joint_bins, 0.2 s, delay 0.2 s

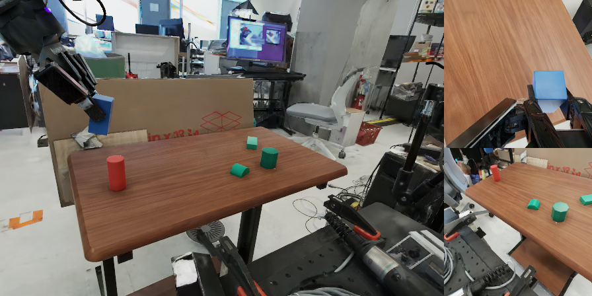R joints 22 44 18 -74 -32 88 -27, 566 274 149, -15 -52 -84, -96 29 -2, 29. Camera 115 314 275, 77 -49 -40, -51 -86 8

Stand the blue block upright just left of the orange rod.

139 140 123 133 116 128 121 0
